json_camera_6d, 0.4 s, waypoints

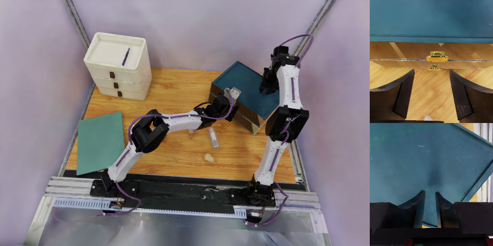R 387 -156 981, 9 14 99, 95 30 -13, 21. L 222 -76 1004, 63 -39 67, 73 60 -34, 63. Camera 949, 3 -51 -86
{"right": {"position": [0.387, -0.156, 0.981], "rotation": [0.310, -0.945, 0.102, 0.946, 0.296, -0.129], "gripper": 0.021}, "left": {"position": [0.222, -0.076, 1.004], "rotation": [0.266, -0.702, -0.661, 0.729, 0.595, -0.339], "gripper": 0.063}}

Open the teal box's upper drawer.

{"right": {"position": [0.387, -0.155, 0.983], "rotation": [0.309, -0.945, 0.108, 0.946, 0.295, -0.131], "gripper": 0.020}, "left": {"position": [0.226, -0.081, 0.999], "rotation": [0.260, -0.689, -0.677, 0.728, 0.600, -0.331], "gripper": 0.062}}
